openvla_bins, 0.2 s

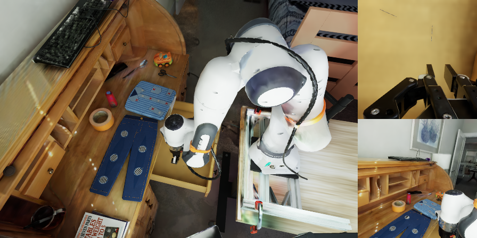R -6 186 1038, 3 51 86, -21 84 -49, 22. Camera 1109, 0 -53 -85

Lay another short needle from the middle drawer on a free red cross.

137 141 145 127 128 128 66
